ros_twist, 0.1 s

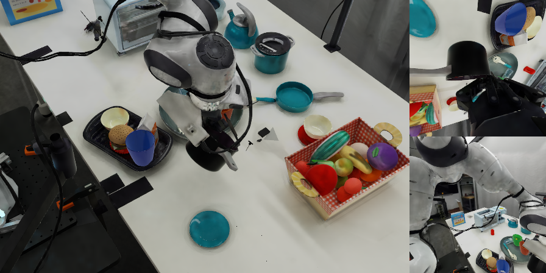R 526 -169 151, 16 30 -94, -9 95 29, 6. Camera 102 -756 982, 37 51 -78, 81 -58 0

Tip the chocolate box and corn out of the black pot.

twist: {linear: {x: -0.105, y: 0.004, z: -0.044}, angular: {x: -0.21, y: 0.35, z: -0.23}}
gripper: {position: 0.000}
